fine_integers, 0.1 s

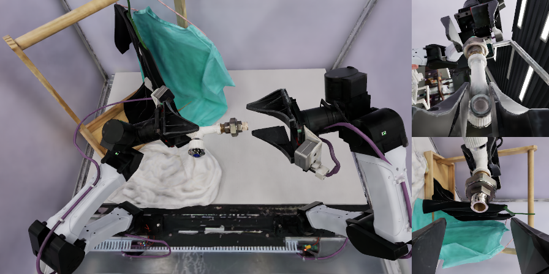R 144 -82 492, -10 97 -21, 25 23 94, 79. L 143 55 465, 12 -95 29, 0 30 96, 23. Camera -164 7 970, 49 4 -87, 1 -100 -4
14411,-8209,49209,-1940,-22703,-18048,7938,14334,5482,46454,12695,1081,769,2289

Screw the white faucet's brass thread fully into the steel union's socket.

14431,-6108,50537,-3539,-21935,-19404,7974,14334,5482,46454,12695,1081,769,1035
